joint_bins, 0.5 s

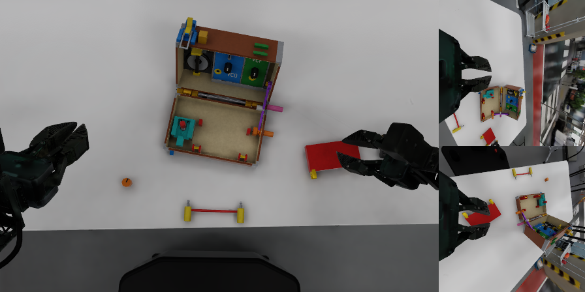R joints -9 -63 21 -111 -20 36 45, 439 -272 73, 31 49 -81, 89 -44 8, 24. L joints -25 89 -40 -137 105 19 36, 439 237 202, 68 -24 -69, -21 -97 14, 14. Camera 303 -1 843, 17 -1 -98, 2 -100 2

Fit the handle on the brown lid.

91 122 159 142 163 134 169 90 137 172 112 106 105 106 120 36
